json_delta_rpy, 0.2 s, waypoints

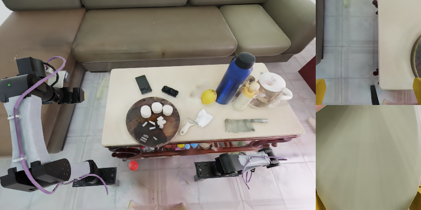R 106 -624 49, 47 -39 -80, -64 -77 0, 78. L 280 357 763, 48 -1 -88, 0 -100 1, 93. Camera -107 -3 1290, 53 -3 -85, -6 -100 0

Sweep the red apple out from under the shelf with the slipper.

{"right": {"position": {"x": 1.0, "y": -12.6, "z": 7.0}, "rotation": {"roll": -0.1, "pitch": -1.0, "yaw": -3.5}, "grip": 0.42}, "left": {"position": {"x": -0.1, "y": 0.0, "z": 0.2}}}
